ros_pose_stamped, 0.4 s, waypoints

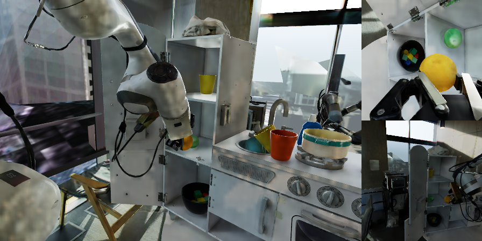R 570 -20 459, 67 15 -72, 74 -18 65, 52. Camera -79 -350 712, 86 46 -23, 48 -88 4
pose: {position: {x: 0.5697, y: -0.0205, z: 0.4594}, orientation: {x: 0.696, y: 0.613, z: 0.327, w: 0.179}}
gripper: {position: 0.0522}

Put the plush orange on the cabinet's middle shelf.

pose: {position: {x: 0.6693, y: -0.0340, z: 0.4275}, orientation: {x: 0.678, y: 0.620, z: 0.330, w: 0.216}}
gripper: {position: 0.0117}
